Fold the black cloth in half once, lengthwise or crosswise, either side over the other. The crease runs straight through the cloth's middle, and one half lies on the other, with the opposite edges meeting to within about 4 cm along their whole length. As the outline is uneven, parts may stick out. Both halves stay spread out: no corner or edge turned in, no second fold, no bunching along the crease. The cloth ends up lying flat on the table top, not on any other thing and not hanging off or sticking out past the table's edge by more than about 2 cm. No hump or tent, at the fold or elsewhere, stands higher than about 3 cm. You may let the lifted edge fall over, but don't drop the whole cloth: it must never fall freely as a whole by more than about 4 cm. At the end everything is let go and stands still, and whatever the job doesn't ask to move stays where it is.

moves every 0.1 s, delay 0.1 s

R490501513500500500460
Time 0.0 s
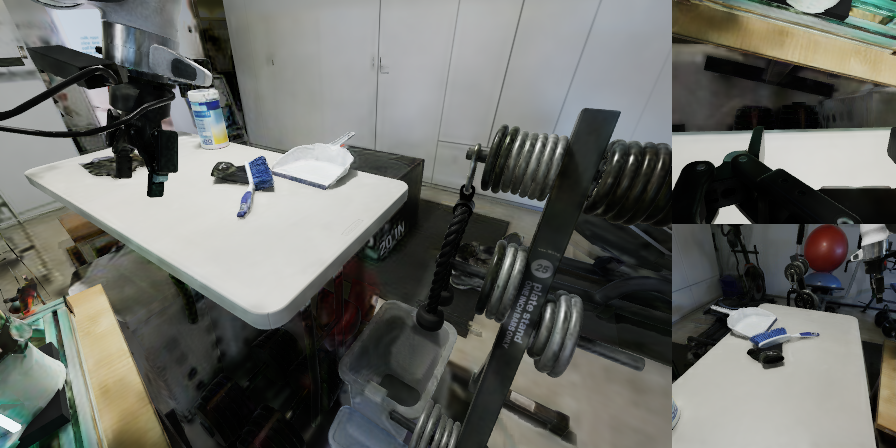C532 R419553356473594478417489555089e355456290

R480502527500500500460
R465503547500500500460
R456504562500500499462
R450504570501500498471
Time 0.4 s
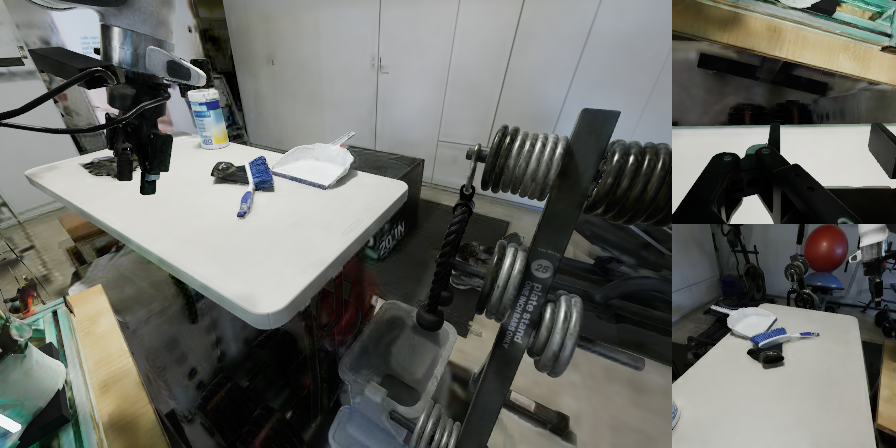C532 R411554365473594478417489554058e356455292

R449503574501500498481
R449503575502500498490
R450503576502500498500
R450505576502500498500
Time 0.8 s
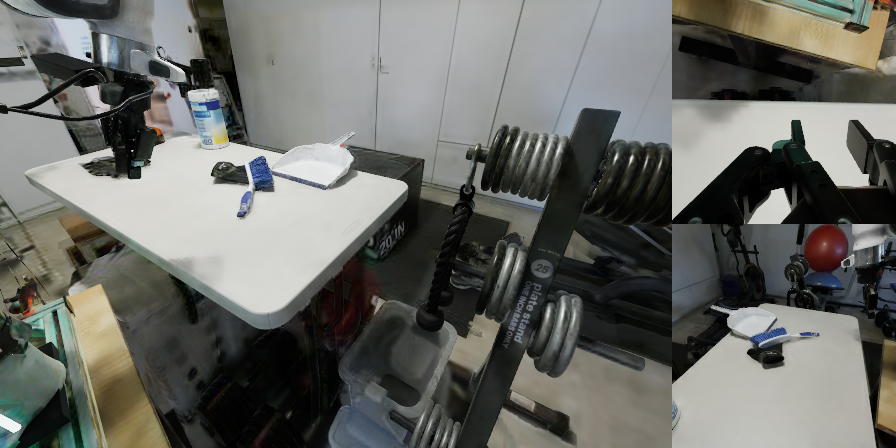C532 R397556383477595480415491552038e358454296

R449506577502499498500
R449507578503499498500
R448507578503498498500
R448508579503498498500
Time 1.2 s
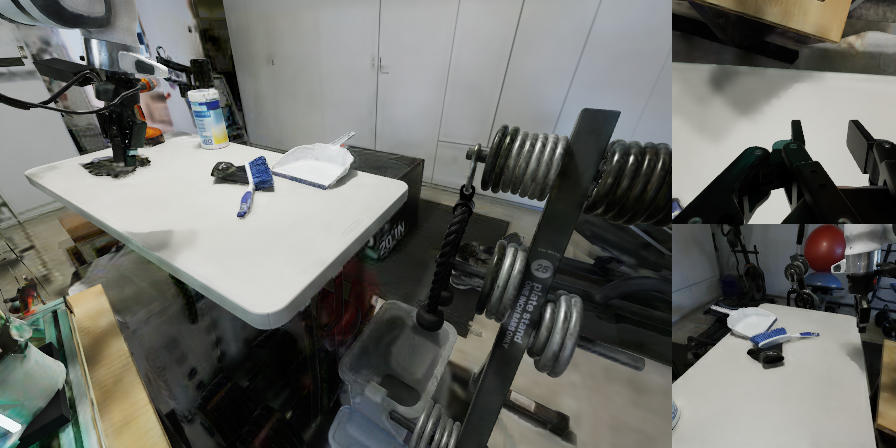C532 R382558404482597483413492550038e363453306

R447509579504498497500
R448511579504498496500
R450513579504497495500
R450514579504497494500
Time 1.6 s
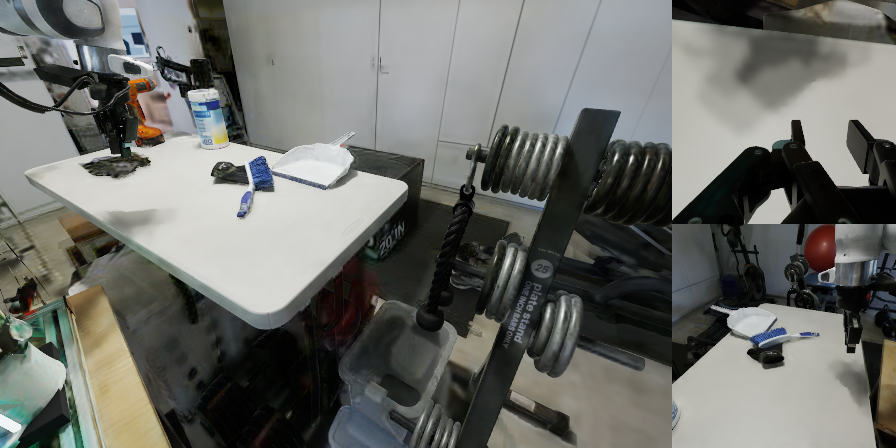C532 R365561426486598488412493546038e368453321

R450516580505497494500
R450518581505497494500
R449521581505496495500
R450524580505497495500
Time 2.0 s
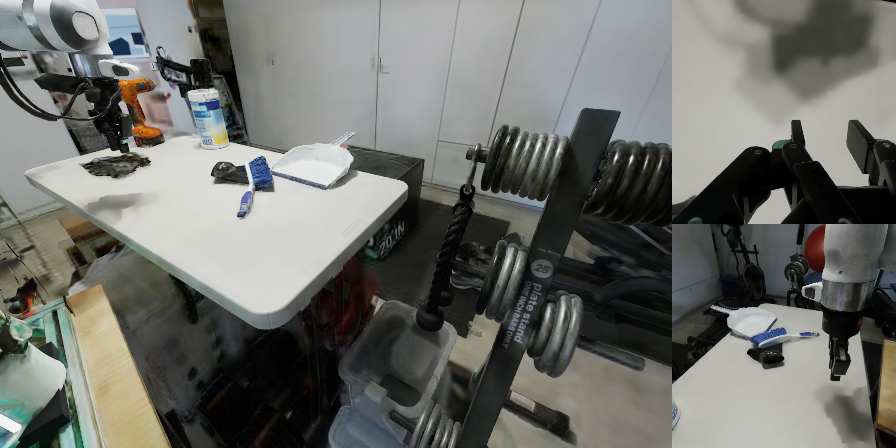C532 R348566449495600495409498540038e372459341

R450527580505497496500
R456528573504499497500
R461528567503500497500
R472525555
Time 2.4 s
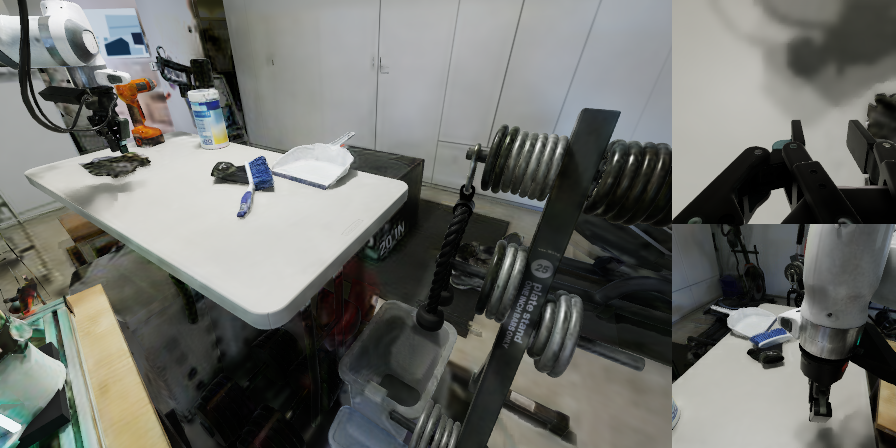C532 R333574468498600500407499537038e372469359

R479520545
R489512530
R497504518
R502498510
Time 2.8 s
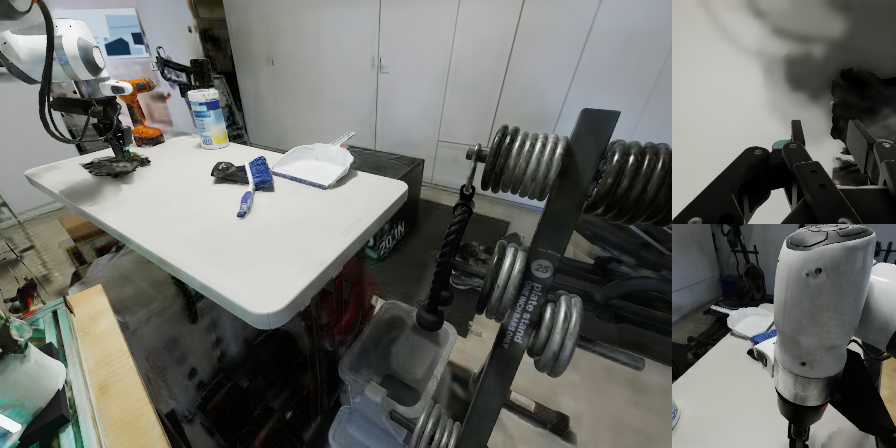C532 R327580477498600501407498537038e370478369

R504495506499501497500
R504495503499501497500
R503496502499501497500
R502498502
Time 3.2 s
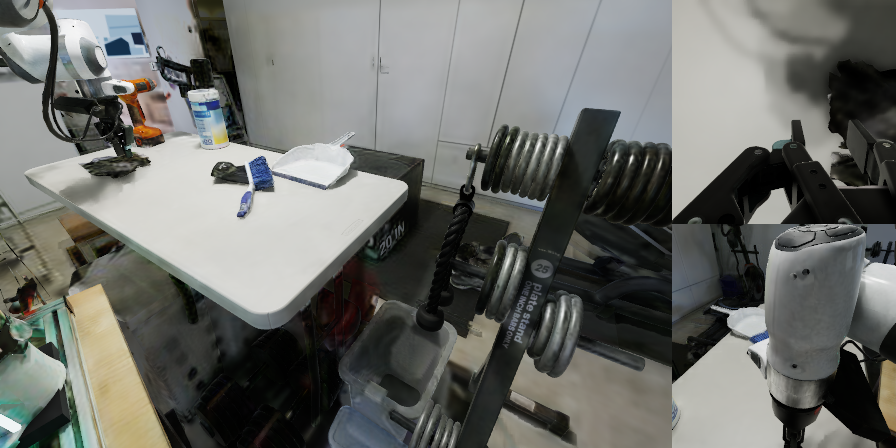C532 R327579478499600500407499537038e370479370

hold
hold
hold
hold
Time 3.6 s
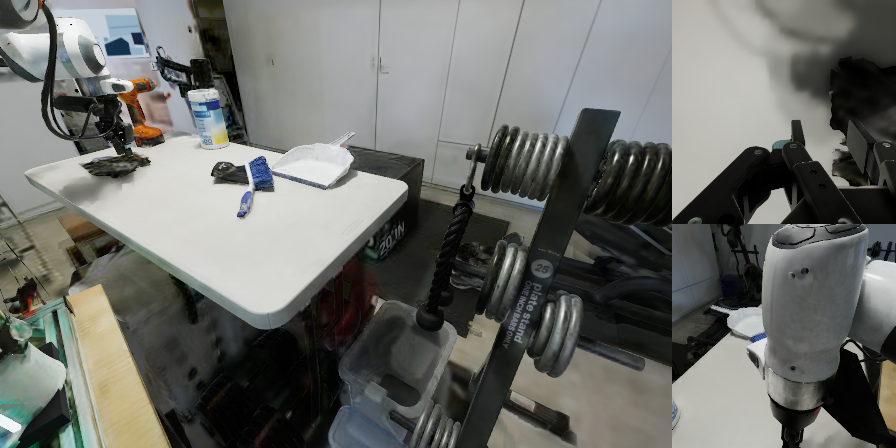C532 R327579479500600500407500538038e369480371

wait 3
R494509501500498500500
R488518502500497500500
R484527503500495500500
R483532505500494501500
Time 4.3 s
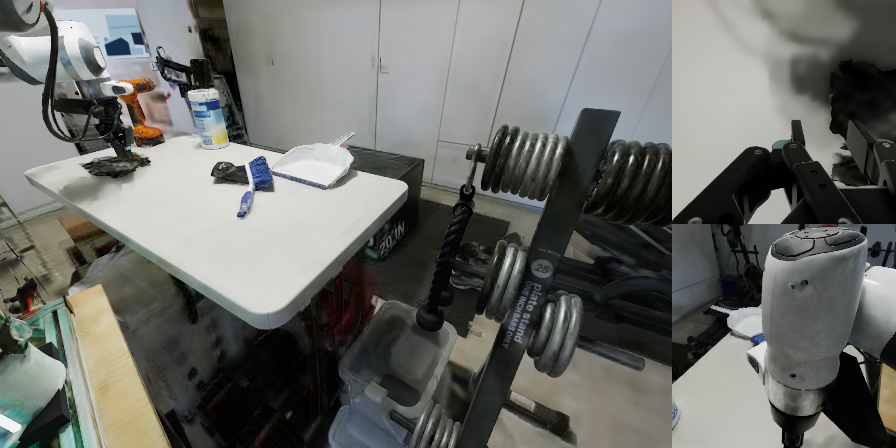C532 R326581478501600499407501537038e369481372

R487531507501494501500
R491528508502495502500
R495522508502496502500
R497517507502496502500
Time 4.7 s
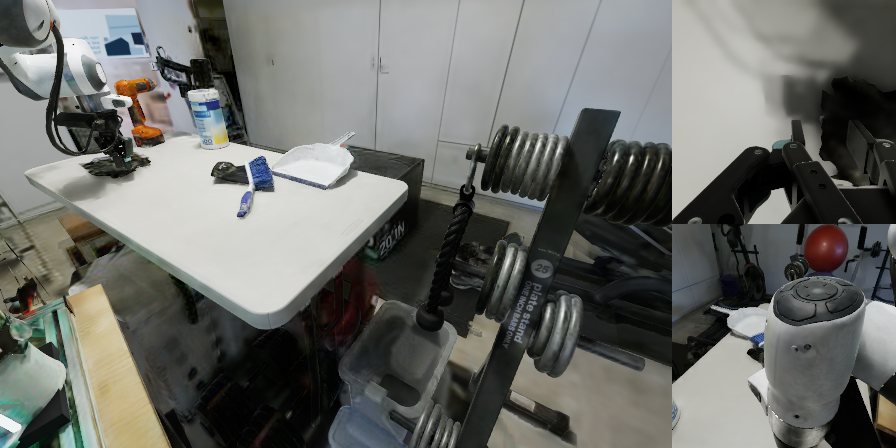C532 R323591478501600498406502533038e367486375

R498512506502497501500
R498509506502497501500
R497508505502497501500
R497508505502497501500
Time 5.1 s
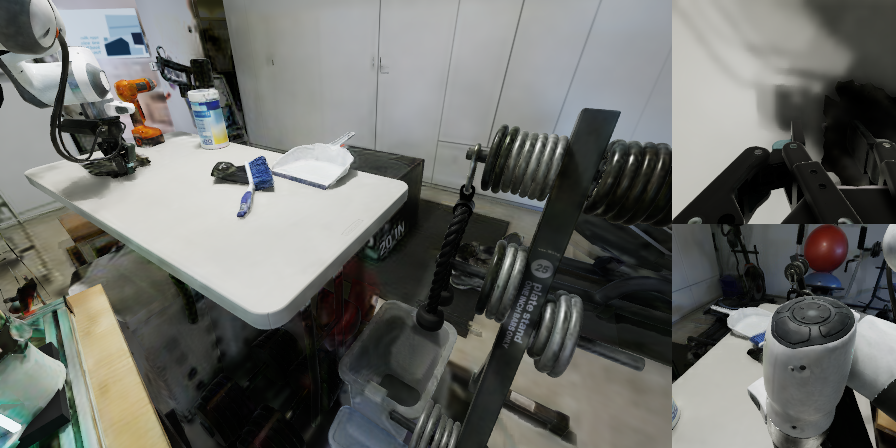C532 R323595479501600498405502533038e367487376

R498509505502497502500
R498510505502498502500
R498509505502498502500
R498508504502498502500
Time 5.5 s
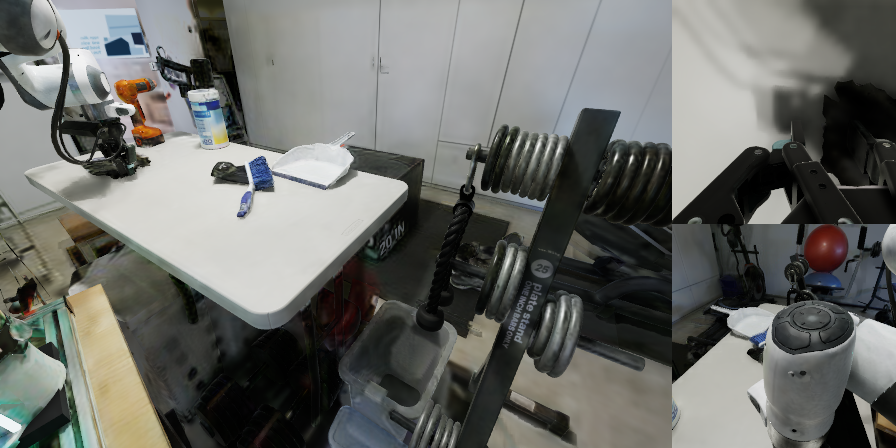C532 R322595479501600498405502532038e367488377

R498508504502498501462
R499508503502498501462
R499508503501498501464
R501509502501498501474
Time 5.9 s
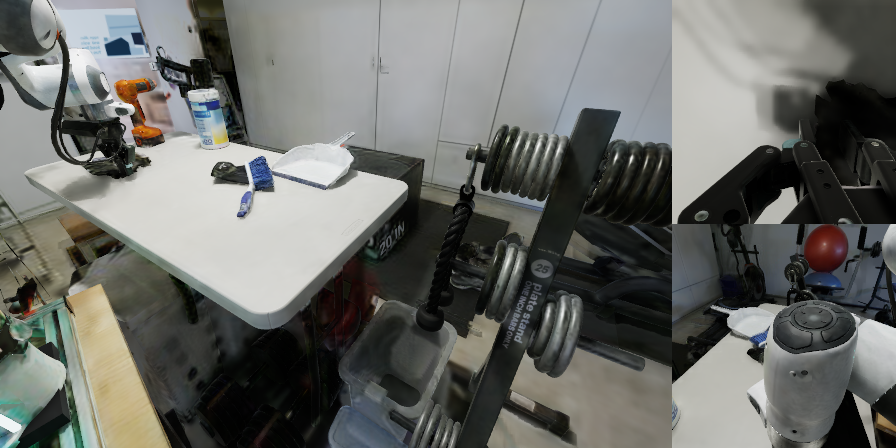C532 R322595480501600499405501532022e367488377

R502509500500498501483
R500509500500498501491
R500508500500498501491
R500508500500498501491
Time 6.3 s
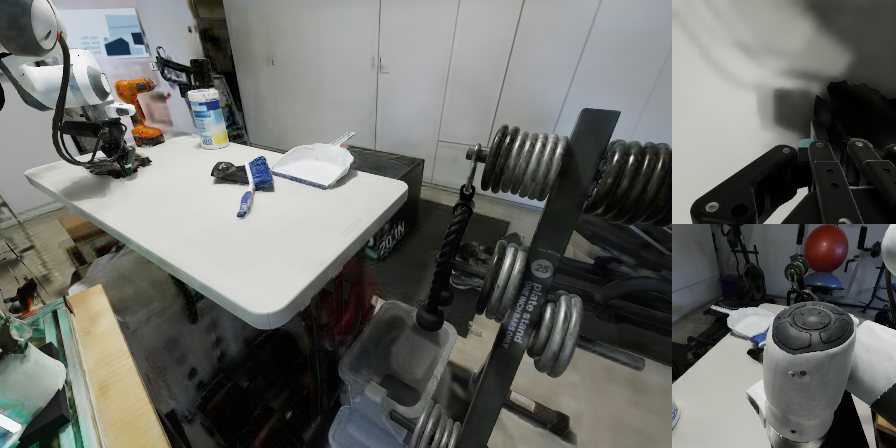C532 R322596480501600500405501532009e367488376

R500508499
R500508499
R500508499
R500508499
R500508499
R500508499
R500508499
R500508499
R500508499
R500508499
R500508499
R500508499
R508501495499499501491
R517494490498500501491
R534486479496500501491
R551478468494500502491
R564467456491501503491
R568457449489502504491
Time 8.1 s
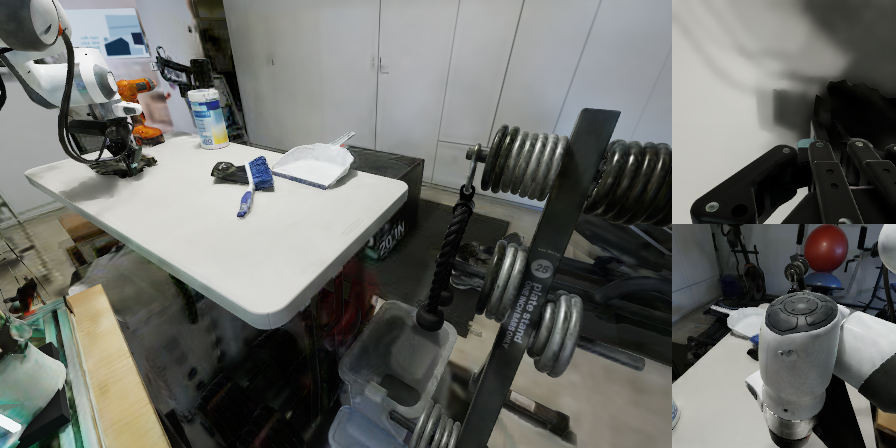C532 R330594478501600497405502532009e370485375

R563445447488503505491
R556437447487503506491
R537427459486507508491
R521421472485510510491
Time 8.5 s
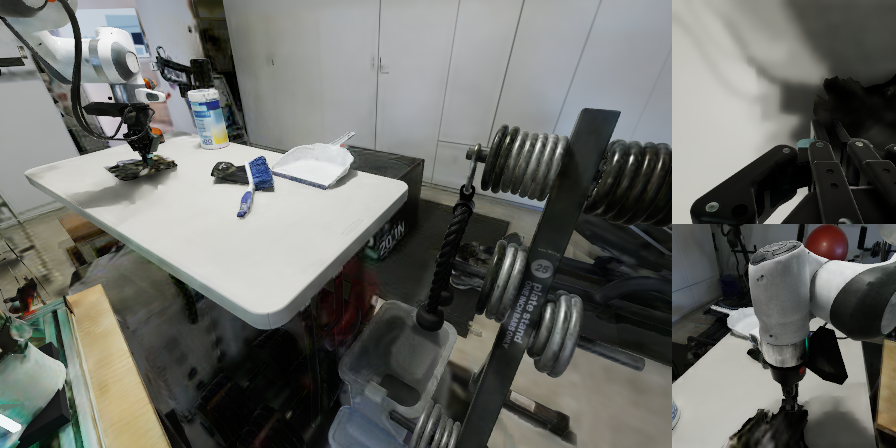C532 R351582468497599485407503537009e377477368

R489424496488515513491
R464431518491518515491
R445450536496523516491
R434467547499527516491
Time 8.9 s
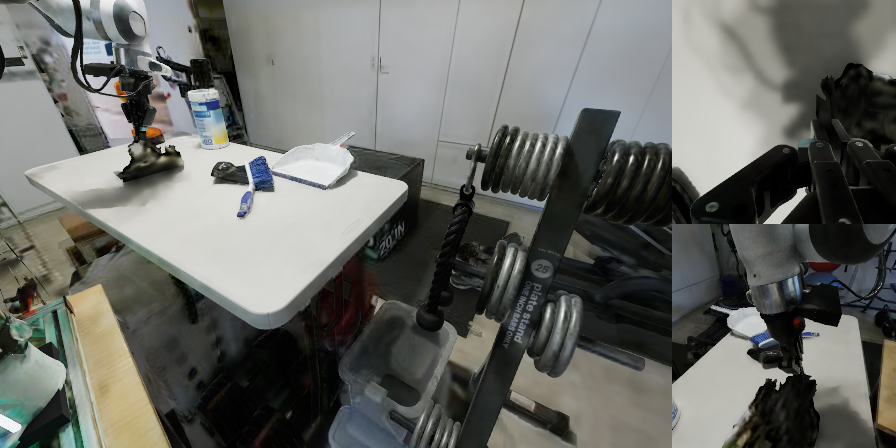C532 R352561467484596477414498551009e379475366

R429490552503528514491
R429505554506528512491
R432520553510527508491
R436529550511525505491
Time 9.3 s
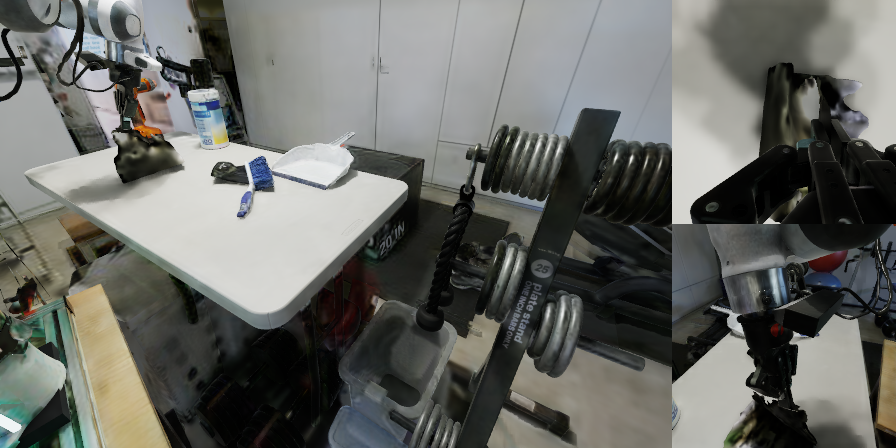C532 R333559481469594487431487571009e375482372

R444537542511522500491
R452543536511519497491
R464545528511515494491
R473544522510512492491
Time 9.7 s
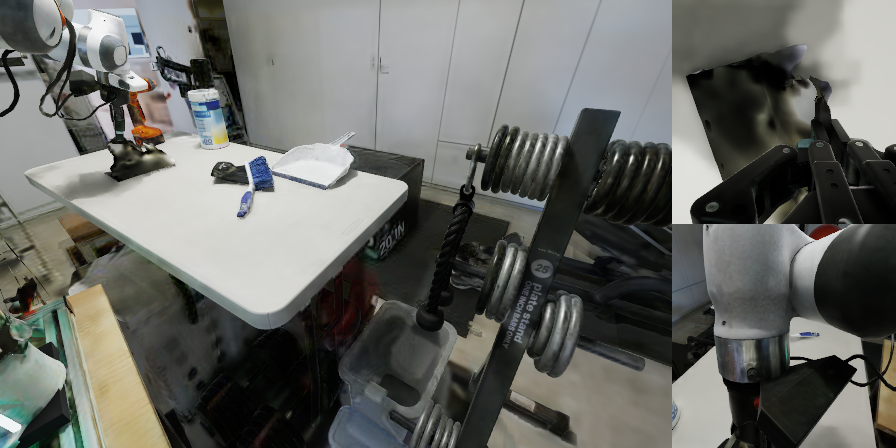C532 R315572494468595505446478581009e368488377

R483538515508509492491
R489532512507507492491
R495523508505506493491
R498517506504505495491
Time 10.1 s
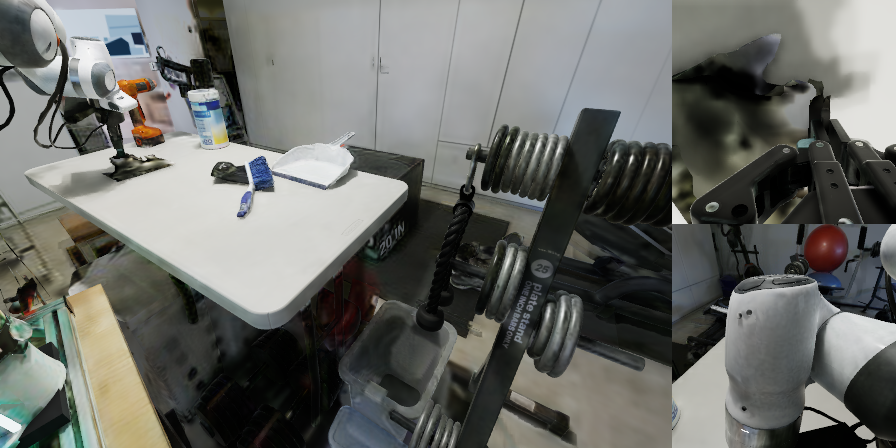C532 R308587499478596515450476583009e361494379

R500507504503504497517
R502499503502503499517
R502495502502503500517
R502493502501502501509
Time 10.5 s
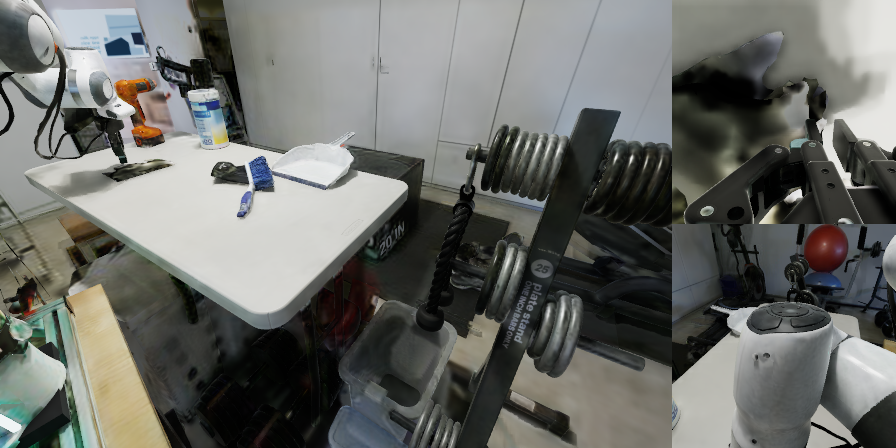C532 R308592500482597517450476583022e359496380

R502493501
R501493500
R501493500
R501494499
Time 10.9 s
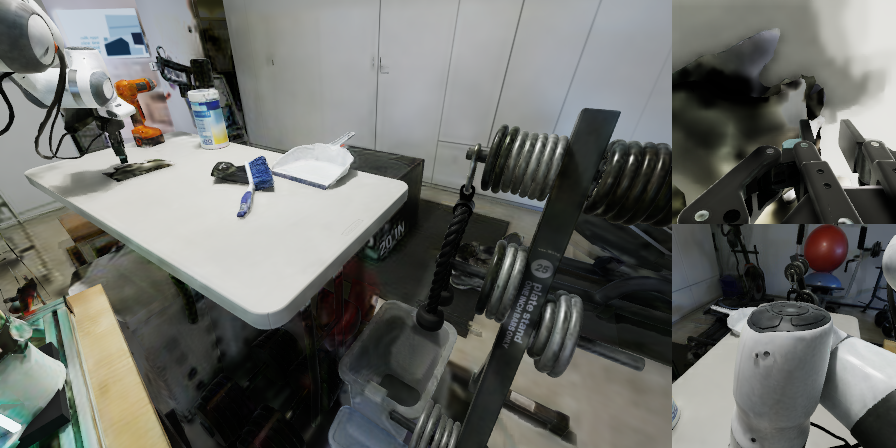C532 R308591501482597518451475584026e359496380

R502495499
R502496498
R501498497
R503486494500500500518
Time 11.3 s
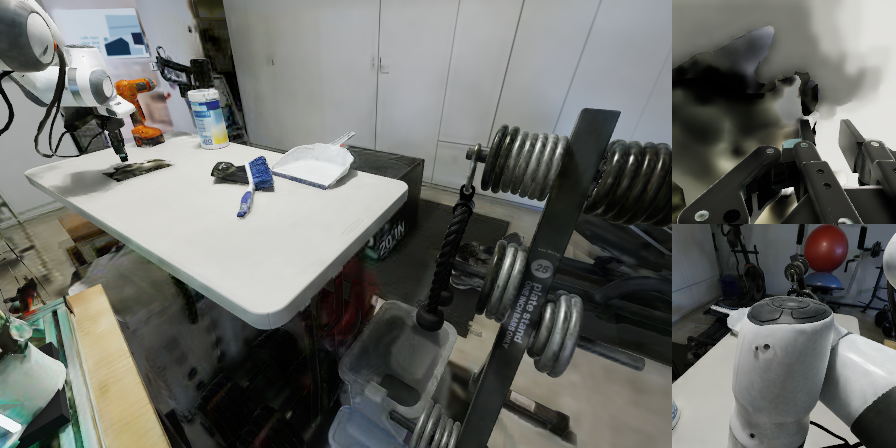C532 R308590501482596519452474584026e359495380

R505474491499499499518
R513459486499496498530
R520449480498493496521
R528447473498490495526
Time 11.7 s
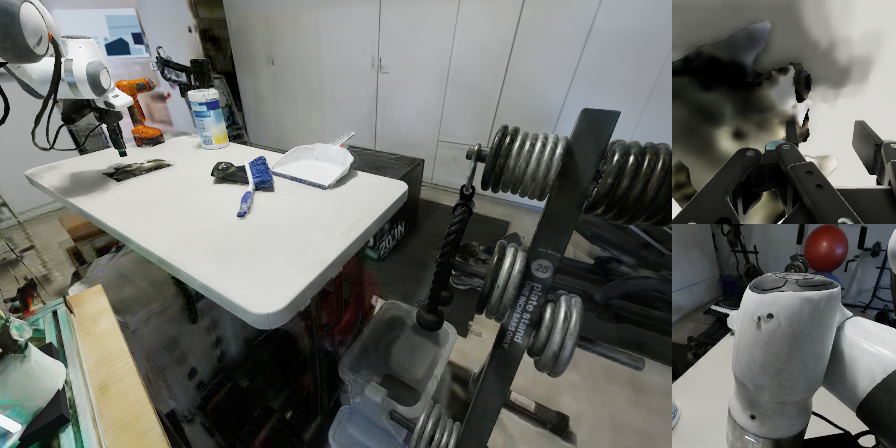C532 R310583501483596520452474583051e360491378

R533449468498488494517
R535456466497488495528
R535463465497489495522
R529472469497492497515
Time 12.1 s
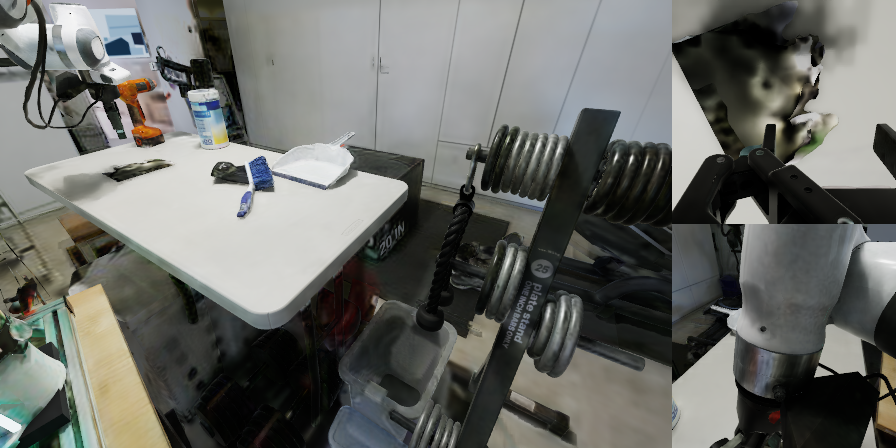C532 R321565494487597518443477579082e364479370

R523480473498494499506
R512490479498495500500
R504496485498495501500
R498500490498496502500
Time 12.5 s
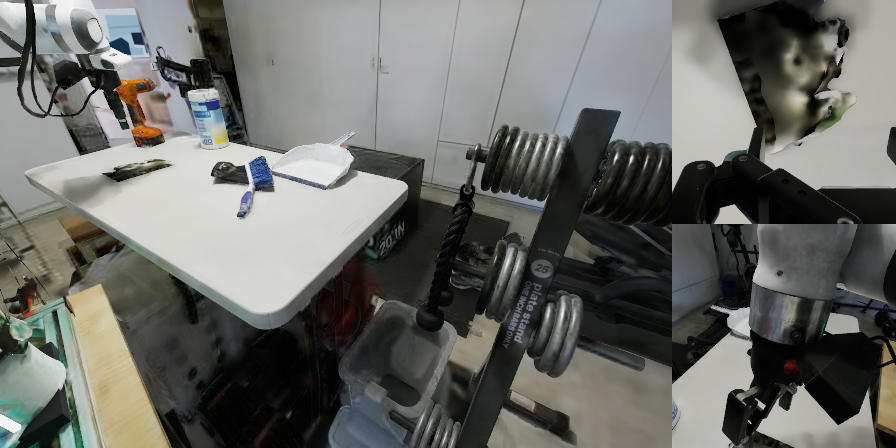C532 R328560490489598518441479578088e367474364

R495501493498496502500
R495501495498496502500
R496500497499496502500
R497500498499497502500
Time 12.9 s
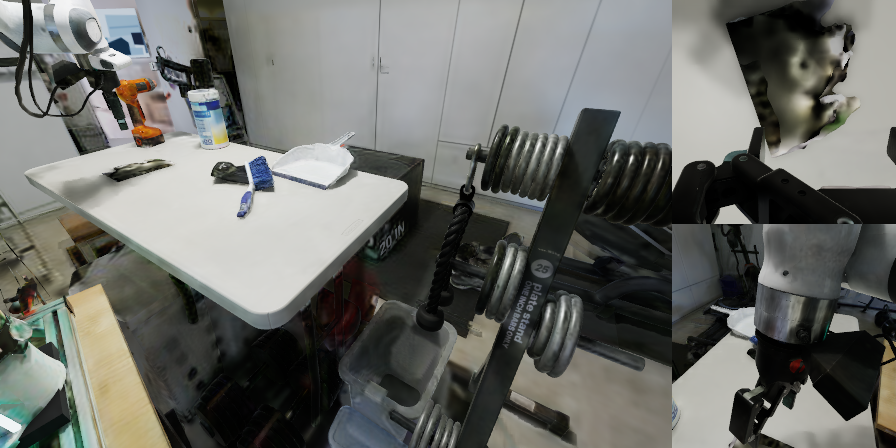C532 R327560488489598517440480577088e367473363

R499499498
hold
hold
hold
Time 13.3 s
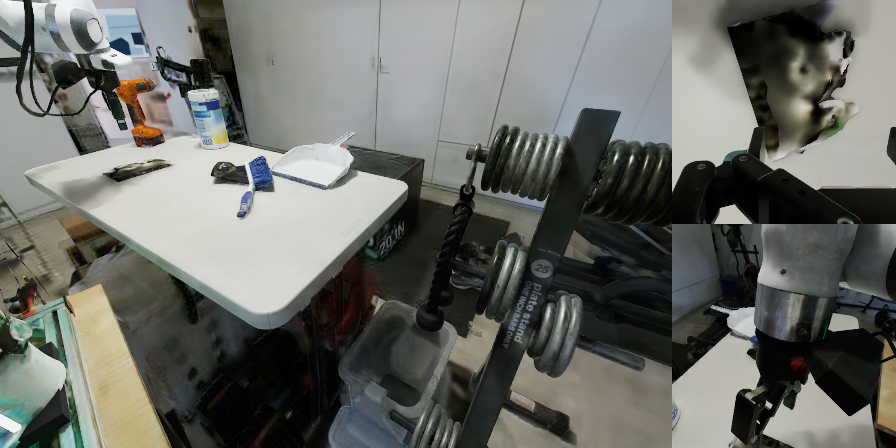C532 R327560488487598516438479576088e367473363

hold
hold
hold
hold
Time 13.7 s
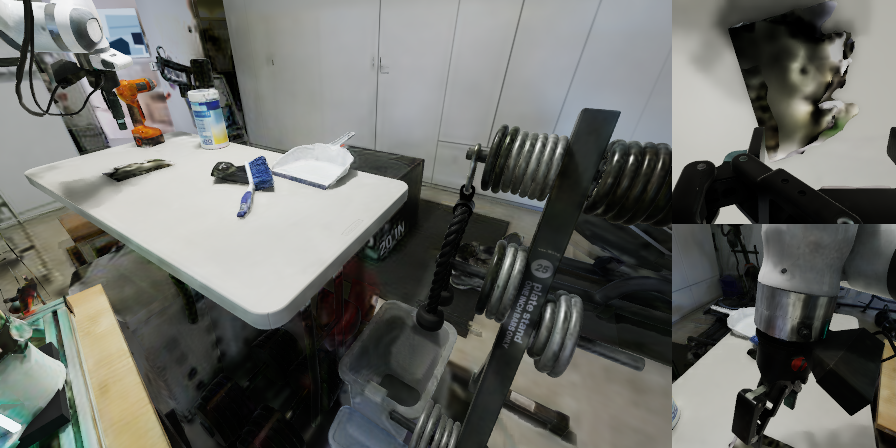C532 R327560487487598516438479576088e367473363

hold
hold
hold
hold
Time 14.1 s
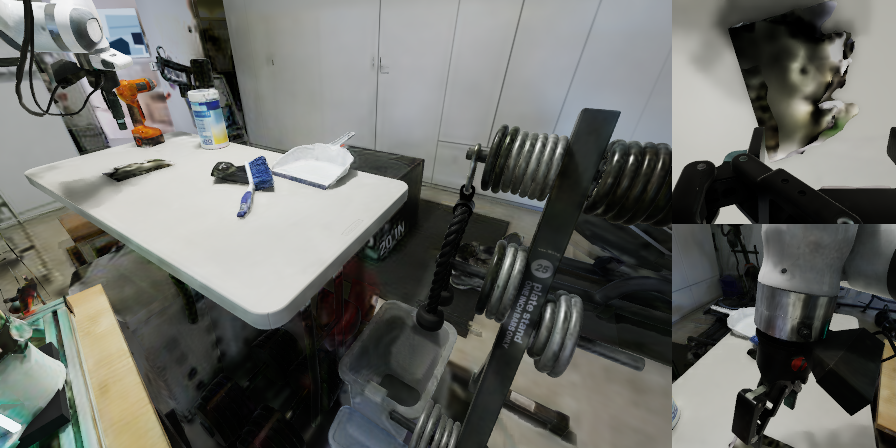C532 R327560487487598516438479576088e367473363

hold
hold
hold
hold
